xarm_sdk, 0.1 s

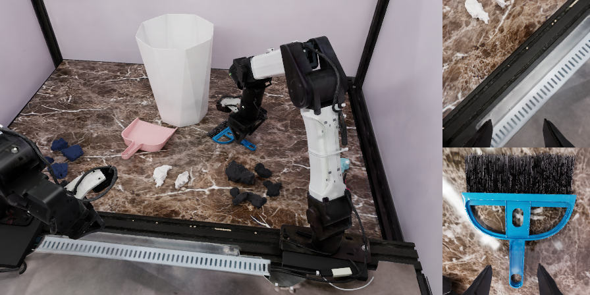R 338 -188 33, 6 12 -99, 82 -58 -2, 49. L -50 110 108, 36 -33 -87, -69 -72 -2, 52. Camera -486 -221 767, 72 9 -69, 12 -99 0
right.set_servo_cartesian([338.3, -187.9, 32.8, -178.8, -7.7, 54.6])
right.set_gripper_position(435)
left.set_servo_cartesian([-49.5, 109.8, 108.5, -178.9, -29.4, -44.3])
left.set_gripper_position(468)

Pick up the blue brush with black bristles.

right.set_servo_cartesian([345.2, -181.9, 23.7, -179.5, -9.4, 53.7])
right.set_gripper_position(425)
left.set_servo_cartesian([-49.5, 109.8, 108.6, -178.8, -29.4, -44.3])
left.set_gripper_position(469)
